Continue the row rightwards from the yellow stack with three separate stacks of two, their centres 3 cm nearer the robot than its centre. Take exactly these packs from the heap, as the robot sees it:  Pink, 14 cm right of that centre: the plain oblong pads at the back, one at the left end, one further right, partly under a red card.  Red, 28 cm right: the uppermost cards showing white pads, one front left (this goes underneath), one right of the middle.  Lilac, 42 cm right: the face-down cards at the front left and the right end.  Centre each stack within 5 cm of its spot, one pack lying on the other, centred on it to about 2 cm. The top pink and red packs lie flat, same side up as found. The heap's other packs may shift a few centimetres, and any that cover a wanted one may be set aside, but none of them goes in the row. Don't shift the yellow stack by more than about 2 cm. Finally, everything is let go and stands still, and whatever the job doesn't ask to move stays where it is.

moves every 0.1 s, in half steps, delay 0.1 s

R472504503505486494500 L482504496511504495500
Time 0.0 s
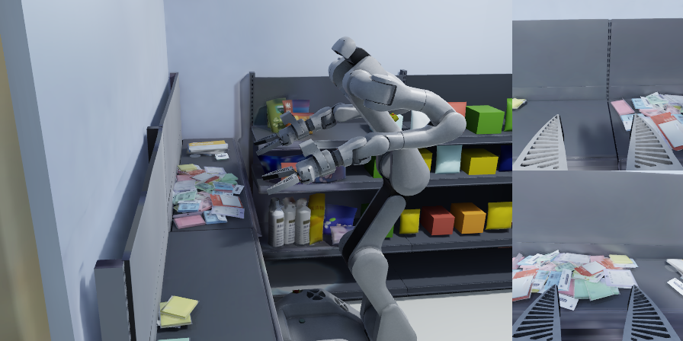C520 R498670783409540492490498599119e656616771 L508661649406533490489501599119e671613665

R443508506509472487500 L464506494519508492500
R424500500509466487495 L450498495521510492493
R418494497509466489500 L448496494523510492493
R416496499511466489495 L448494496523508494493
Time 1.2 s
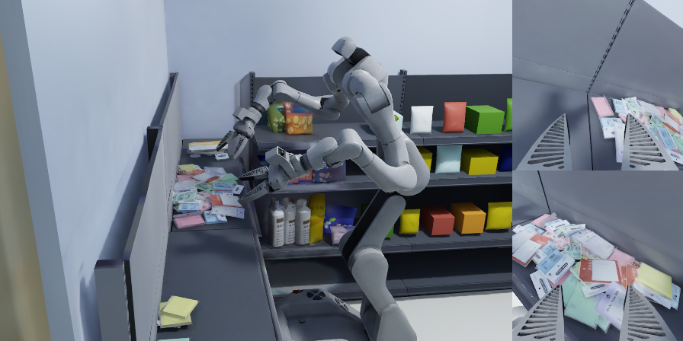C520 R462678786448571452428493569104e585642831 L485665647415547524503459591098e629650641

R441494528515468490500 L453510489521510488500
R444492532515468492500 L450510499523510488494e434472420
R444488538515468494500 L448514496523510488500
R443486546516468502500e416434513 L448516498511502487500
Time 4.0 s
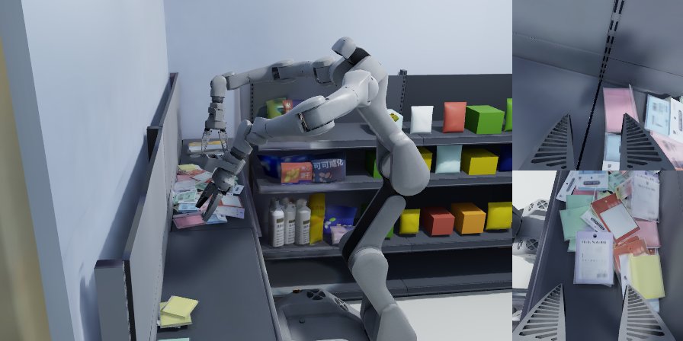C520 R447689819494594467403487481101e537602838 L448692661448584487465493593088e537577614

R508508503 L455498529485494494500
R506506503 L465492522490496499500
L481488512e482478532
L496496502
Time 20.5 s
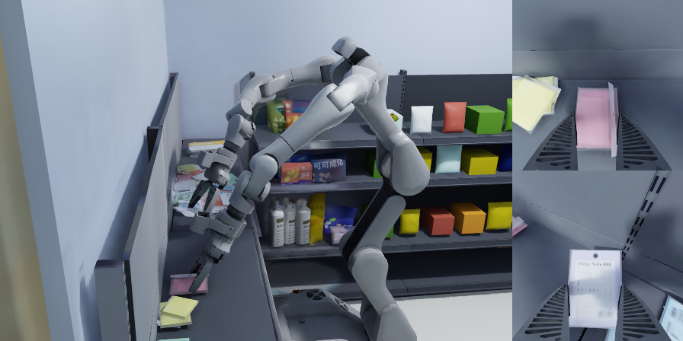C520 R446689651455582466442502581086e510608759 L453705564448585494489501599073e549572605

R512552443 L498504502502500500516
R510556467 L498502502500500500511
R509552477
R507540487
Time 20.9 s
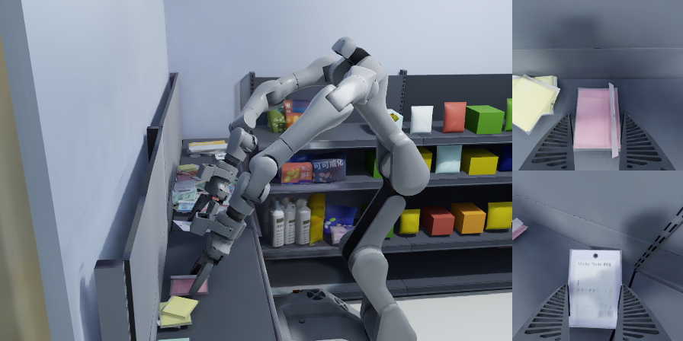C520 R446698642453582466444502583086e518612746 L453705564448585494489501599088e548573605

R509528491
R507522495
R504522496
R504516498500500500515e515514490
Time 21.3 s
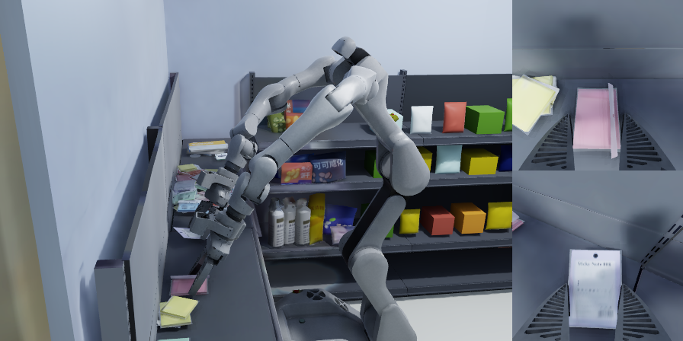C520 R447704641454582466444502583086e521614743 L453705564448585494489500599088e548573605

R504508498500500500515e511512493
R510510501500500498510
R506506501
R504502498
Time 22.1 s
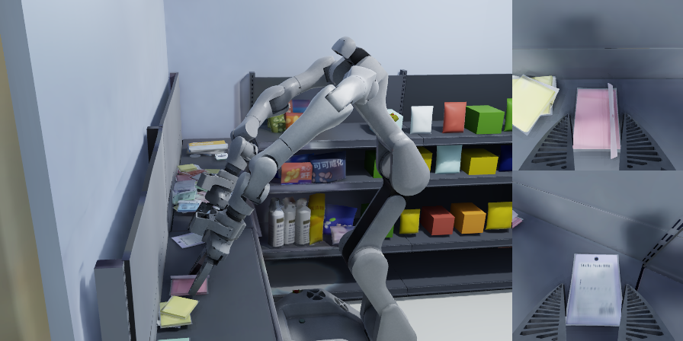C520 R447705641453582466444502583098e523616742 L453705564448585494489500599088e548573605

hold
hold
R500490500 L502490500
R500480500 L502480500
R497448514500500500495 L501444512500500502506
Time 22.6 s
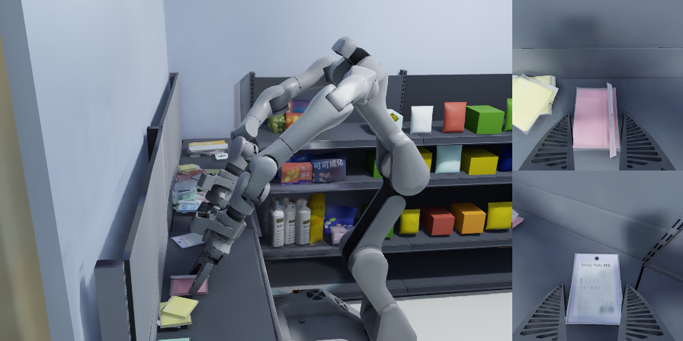C520 R448704641454582466444502583099e521616743 L453705564448585494489500599088e550572605

R493420527500500500495 L501414526500500502506
R480426574500502500492 L500418574502498504507
R474444612502502498494 L502438613503498506505
R469470637504504496500 L507464640505498509500
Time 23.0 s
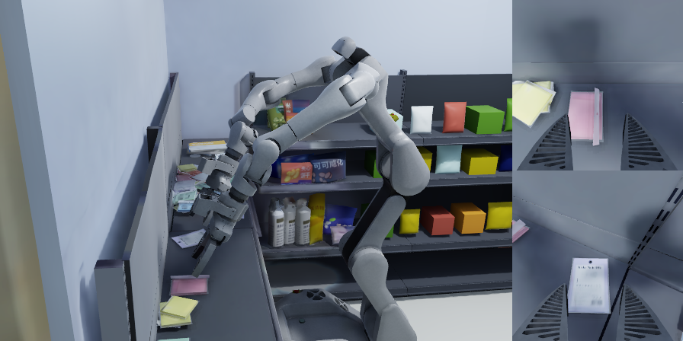C520 R447692650455583466444503583090e514612755 L455693574448585493488501599095e559564601

R469482641504504496500e473500622 L509478642505496509500
R473488642502504496500e485498621 L510486646505494509500
R476496644503504494500 L509488644505494509500
R476494644503504494500 L513492644505496507500
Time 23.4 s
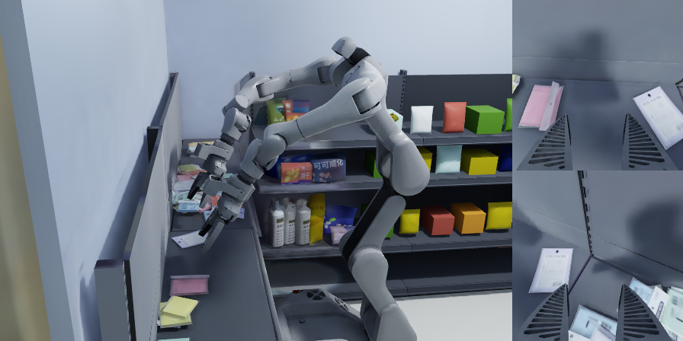C520 R442688677456584469446503584089e508611779 L458690603444583493484498599096e570565598

R473488640502504496500 L515496640505496507500
R475488640504504496500 L515496642503496506500
R477486638502504496500 L517498643503496506500
R477484638502504496500 L519502645504498504500
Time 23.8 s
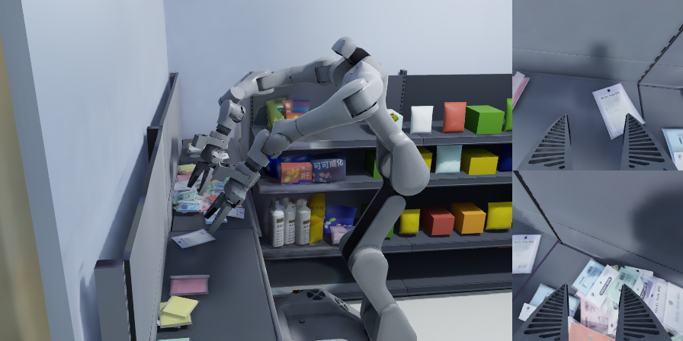C520 R438687704459587472448502585089e510608800 L460688631440580493480494598096e565566599

R475486640502506496500 L523506645504498504500
R473486640502506496500 L524508647504498504500
R475486640504504496500 L526512648504498502500
R475484638504504496500 L526512648504498502500
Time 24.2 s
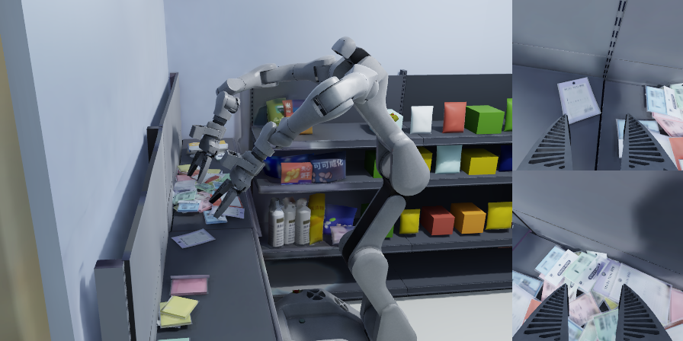C520 R435686732461589475450502586089e515604816 L462687659436577492477491597096e546566609

R475484638502504496500 L528512650504498502500
R473484642502506496500e533492544 L524504651504498504500e366458717
R475486642502506496500e530494537 L511490656503500510500e398462736
R489502642503504492500 L508486664503500512500e437486731
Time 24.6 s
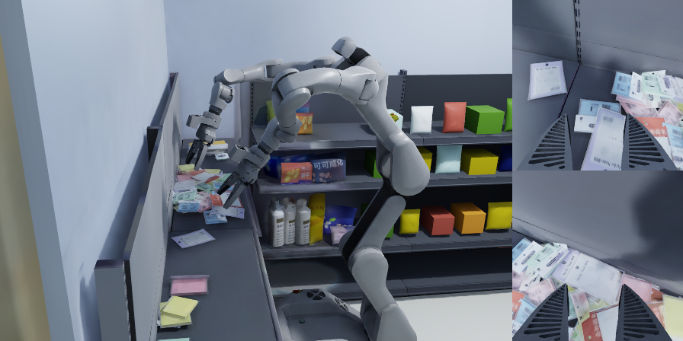C520 R429682759462590477451501587089e521600826 L468689685436577491472488595096e523565637

R487496639503506492500 L511492662503500512500
R479486639502506496500 L512518614501502506500
R477484636502504496500 L508540571
R481488637503506494500 L505528531e503514551
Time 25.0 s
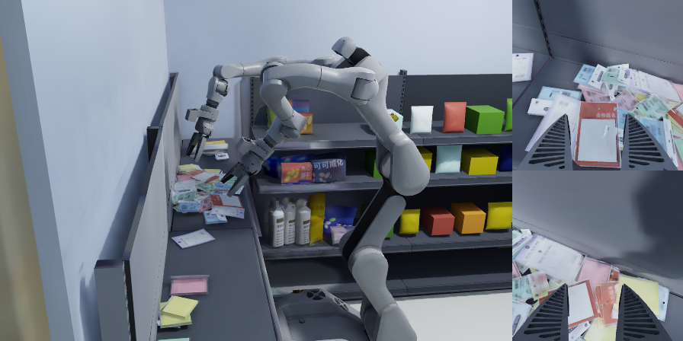C520 R426682787465592480453501588089e526597831 L469690711432573492472485595096e516566672

R480486633502506496500 L502510514e506492535
R485488579 L493494509
R489488523 L494494503
R496494498 L494494501
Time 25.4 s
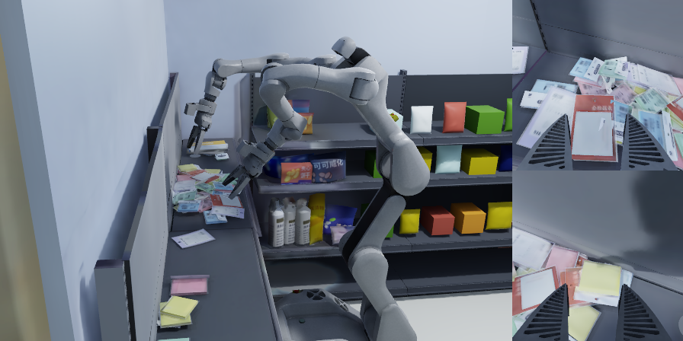C520 R423680807467593483456501590089e527595833 L471693714432573492472485595096e516567678

L496496502
L496496502
L498498502
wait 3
L467504488
L434508475496502500500
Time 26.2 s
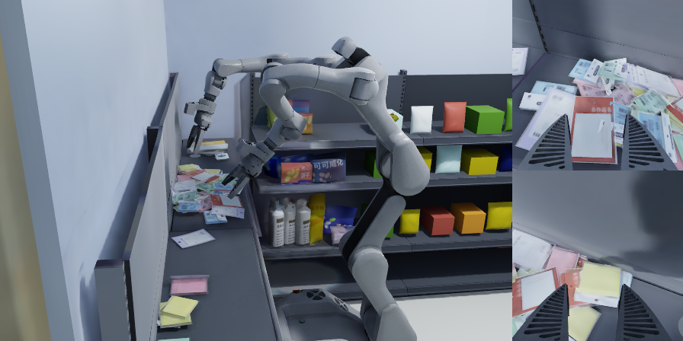C520 R423680807467593483456501590089e527594833 L469693714432573492473484595096e516567677

L429518470
L438526475
L464528484
L481526488
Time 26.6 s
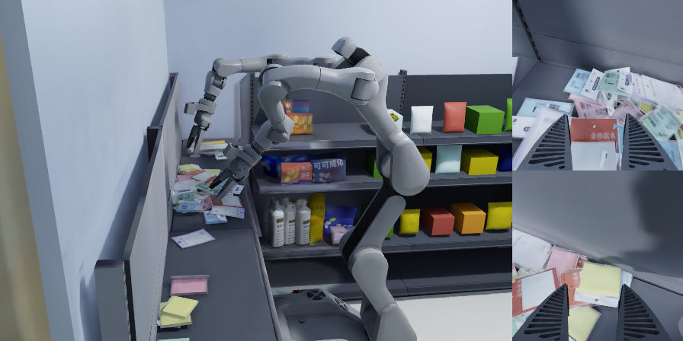C520 R423680807467593483456501590089e527594833 L456696710431572492474486595096e516568672

L495520493
L500516496
L504512498
L504510498
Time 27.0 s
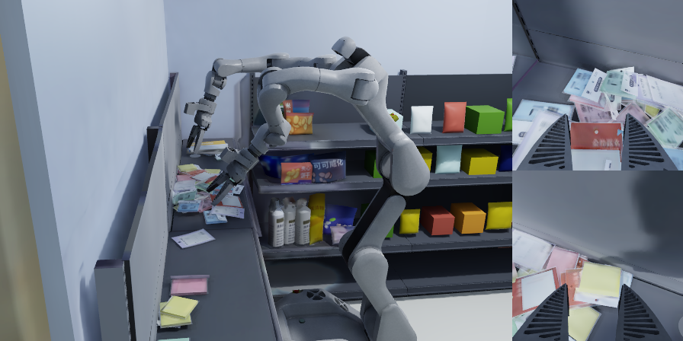C520 R423680807467593483456501590089e527594833 L454698709432572492473486595096e515570671

L502506498500500498495
L502504500500500500495
L502504498500500500494e501498508
L502504498500500500494
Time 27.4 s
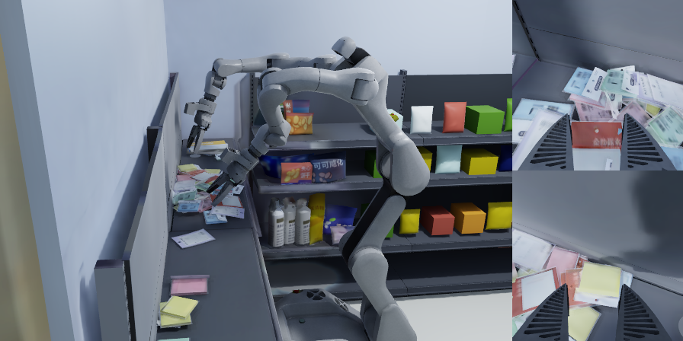C520 R423680807467593483456501590089e527594833 L455699709432573492473486595090e515570671

L500500500500500500494
L500500500500500500494
L500500500500500500495
L500500500500500500495
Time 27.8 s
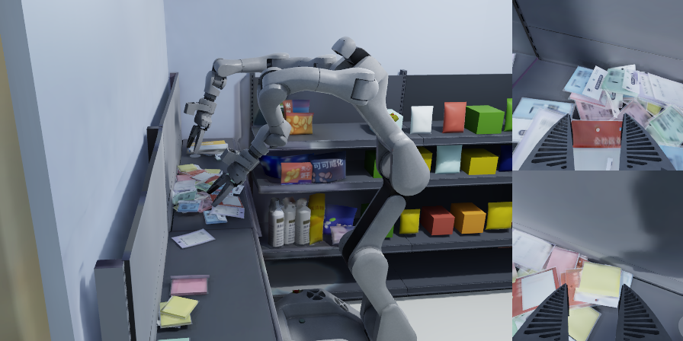C520 R423680807467593483456501590089e527594833 L455700709432573492473486595088e515570672

L500500500500500500507
hold
hold
hold
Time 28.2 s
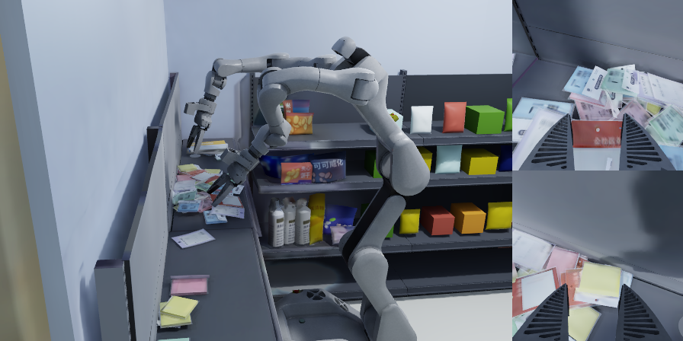C520 R423680807467593483456501590089e527594833 L455700709432573492473486595088e515570672

hold
L500494500
L500488500
L500476500
L500468498
L500456500
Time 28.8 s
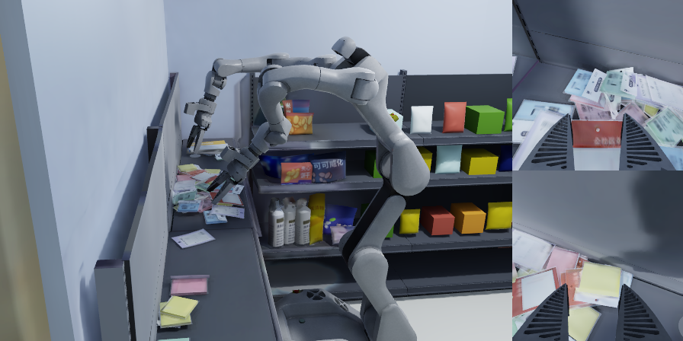C520 R423680807467593483456501590089e527594833 L455696709432573492473486595088e516566671

L500448500
L498466500
L498488498
hold
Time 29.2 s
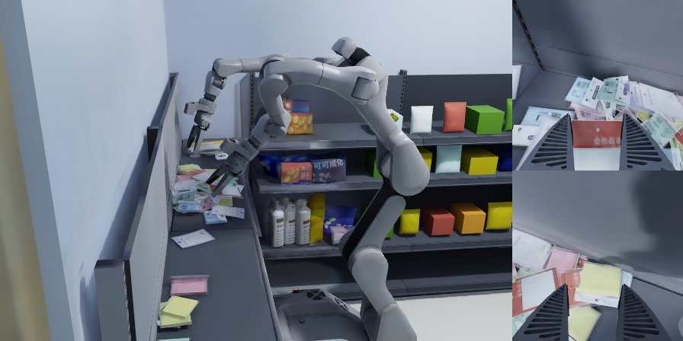C520 R423680807467593483456501590089e527594833 L454689709432572492473486595088e517561669

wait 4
L497500474
L492500447
L482500410498502496500
L476500387499504494500
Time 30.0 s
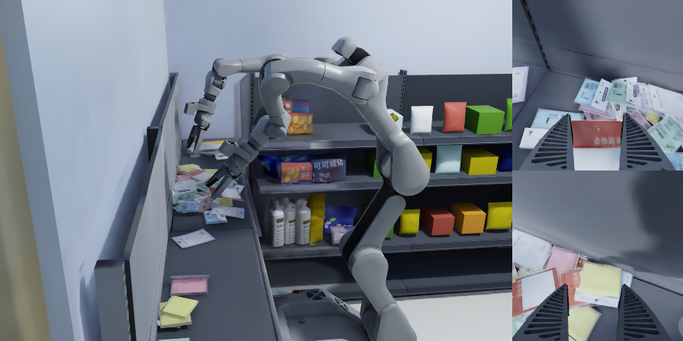C520 R423680807467593483456501590089e527594833 L454690701433574491473487595088e518559663

L472498372499506494500
L472498372499506494500e539472385
L470496372499506494500e546478390
L470498366499504492500
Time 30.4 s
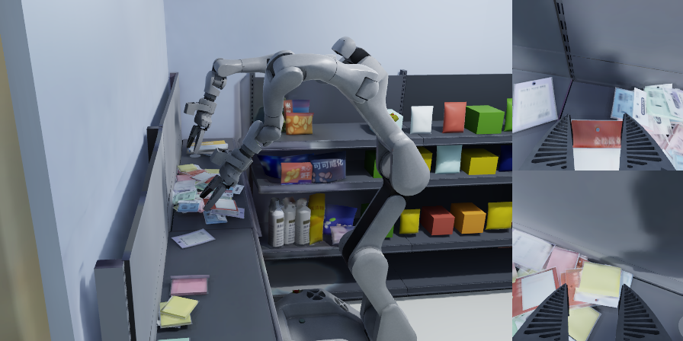C520 R423680807467593483456501590089e527594833 L450692675437577493477490597088e523553644

L470496368499504494500
L466494370498506496500e551494421
L468496370497506494500e551506421
L475502362497502492500
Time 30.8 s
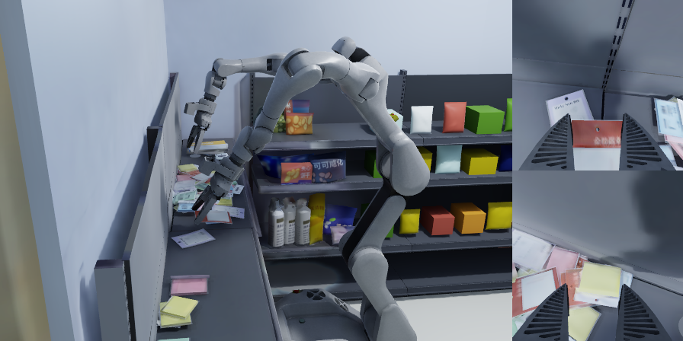C520 R423680807467593483456501590089e527594833 L445692650441581495481493598088e532551628

L475504362497504492500
L472500364497506494500e531522455
L472502364497506492500e525534454
L485518358497504490500
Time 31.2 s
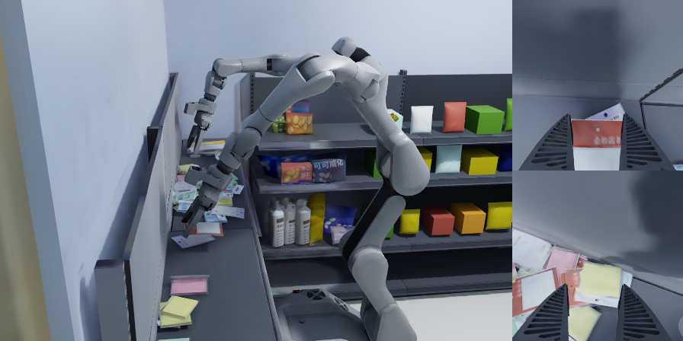C520 R423680807467593483456501590089e527594833 L439692623446584496486496599088e538553620

L493530379497502492500
L492532405497502494500
L495546437e487554493
L499558454e489560491
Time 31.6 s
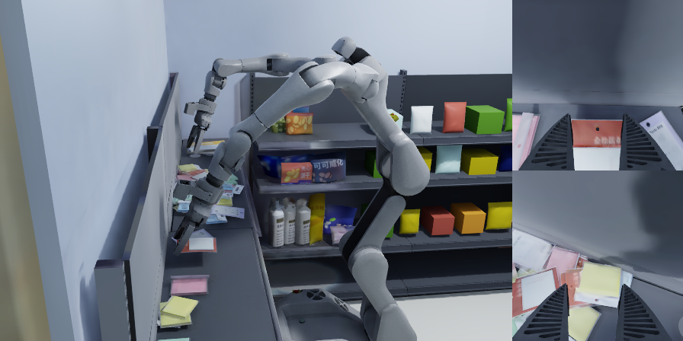C520 R423680807467593483456501590089e527594833 L435695603449586496488497599088e537560618

L516558467
L514538483
L500518498
L498516498
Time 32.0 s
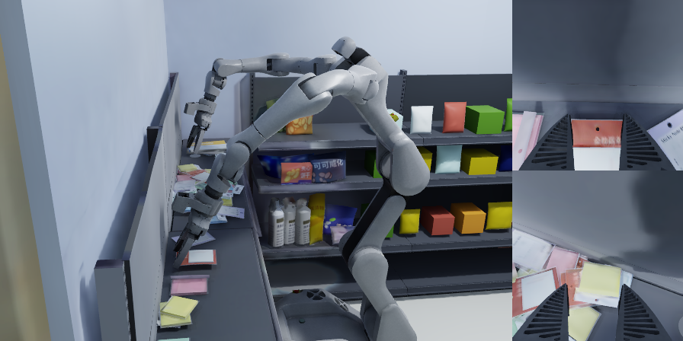C520 R423680807467593483456501590089e527594833 L436704598450587495487498599088e535567617

L498510498500500500514
L498504498500500500514
L498502500500502500509
hold
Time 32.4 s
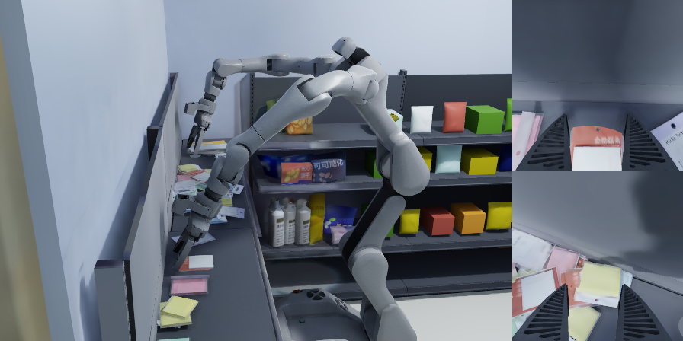C520 R423680807467593483456501590089e527594833 L436705597450587495487498599100e535568617

L502504500
hold
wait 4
L500490498
L500480498
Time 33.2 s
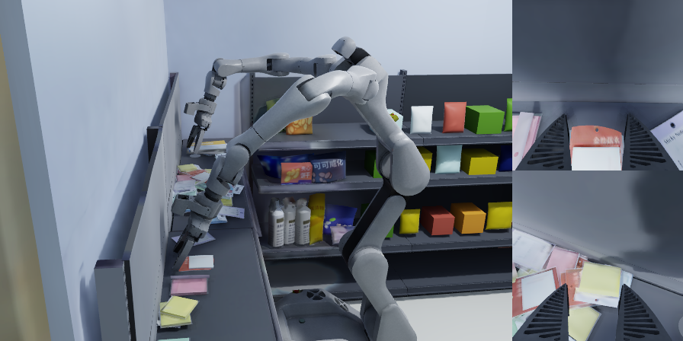C520 R423680807467593483456501590089e527594833 L436705597451587496488498599100e535567617

L504446515
L509420527
L519424570500500502496
L531442606500502504500e558462464
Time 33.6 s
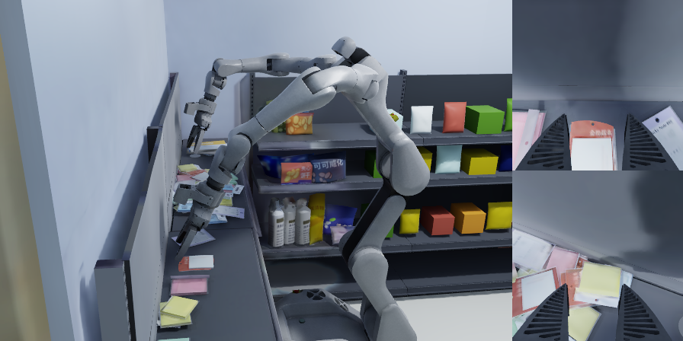C520 R423680807467593483456501590089e527594833 L439696602451587495488499599100e539561615

L538464629500504502500e550482465
L543482627
L549494628500504500500
L544490631
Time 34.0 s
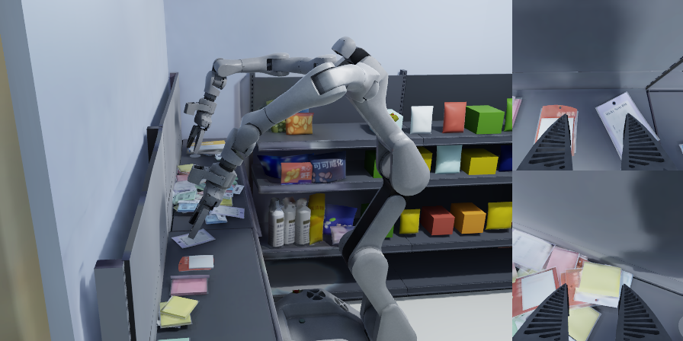C520 R423680807467593483456501590089e527594833 L447691626451587495490501600096e546556610

L542488631500504502500
L546492632500506500500e485512506
L552498632500506498500e474516513
L559508629500504496500
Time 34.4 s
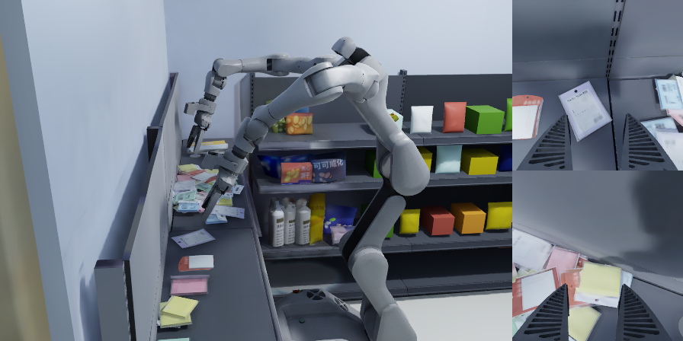C520 R423680807467593483456501590089e527594833 L455688652449586495494502600096e544556612

L558506631498504498500
L554502631498506498500
L557508629498506498500
L555510625498506498500
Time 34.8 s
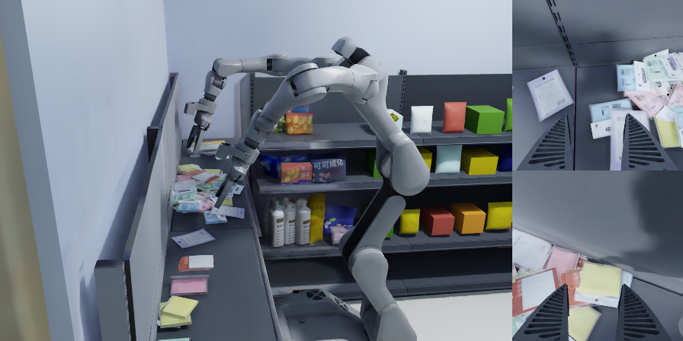C520 R423680807467593483456501590089e527594833 L465687677450586496496503600096e534558621

L543532587e445508581
L527550549e456510570
L508528521
L503508508
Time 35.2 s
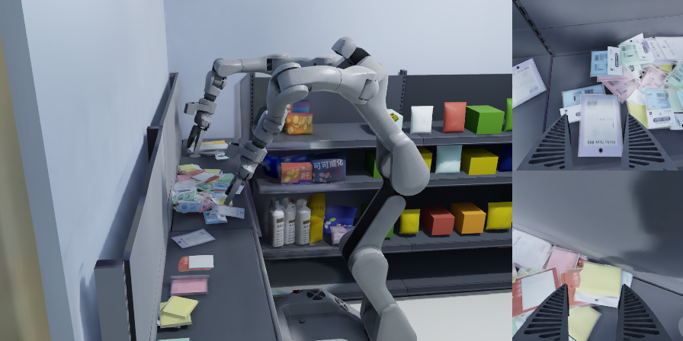C520 R423680807467593483456501590089e527594833 L471693692450587497499503600096e525560634

hold
hold
hold
hold
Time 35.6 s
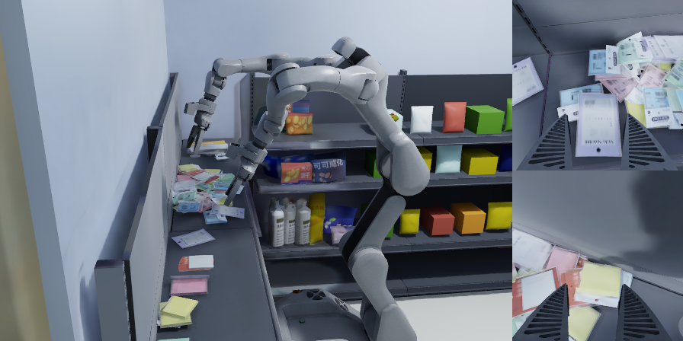C520 R423680807467593483456501590089e527594833 L472694693451587497499503600096e524561635

L502526498502500500500
L504552498504502500500
L504548502
L502534502e484500533
L498524504e486486541
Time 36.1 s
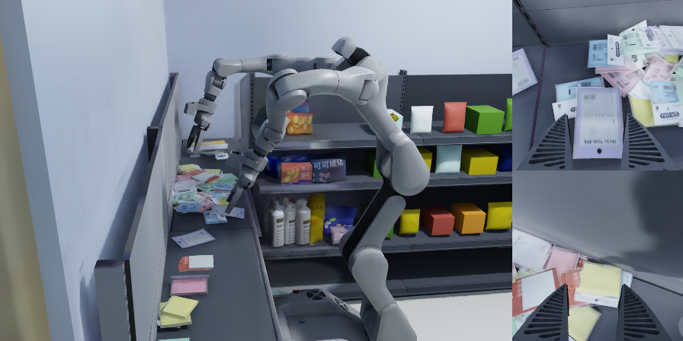C520 R423680807467593483456501590089e527594833 L473702692451587498499502600096e522565636

L489508505
L494504503
L498506500e493486525
L498506502e494480534
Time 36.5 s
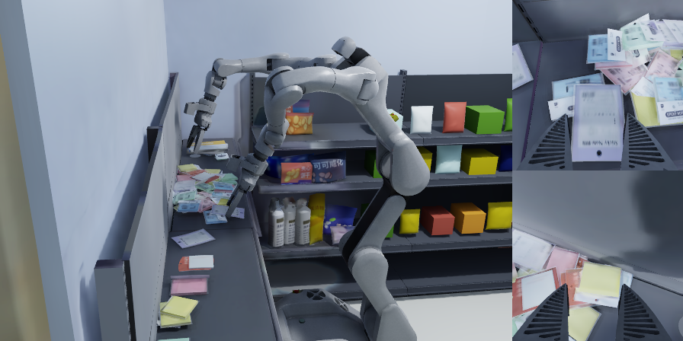C520 R423680807467593483456501590089e527594833 L473706692451587498499502600096e520564642

L491496505
L492494503500502502495
L496496502500500500495
L496496500500500500492
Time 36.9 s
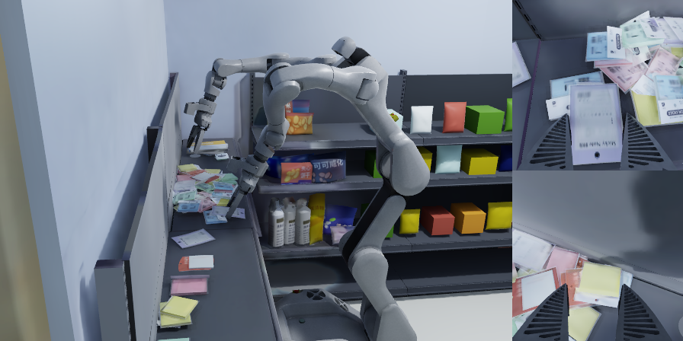C520 R423680807467593483456501590089e527594833 L473706693451587499500501600092e519563645

L498496502500500500492
L498498500500500500492
L500498500500500500492
L500500500500500500495
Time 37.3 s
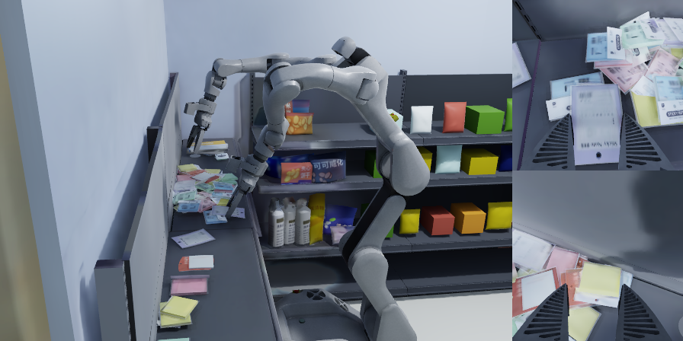C520 R423680807467593483456501590089e527594833 L472706693451587499500501600085e519562645

L500500500500500500495
L500500500500500500506
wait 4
L500494500
L500488500
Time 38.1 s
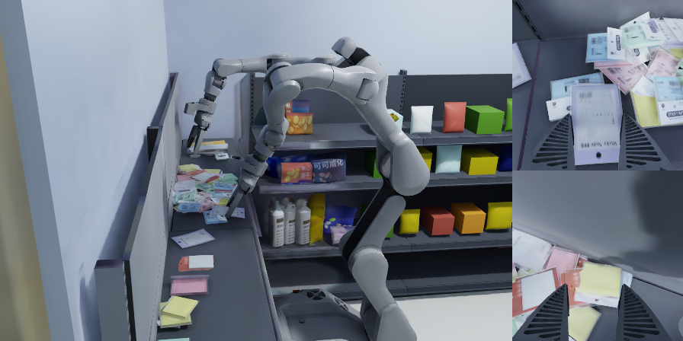C520 R423680807467593483456501590089e527594833 L472706693451587499500501600085e520562646

L500476500e504464517
L502468500e508454519
L494452503
L496446502
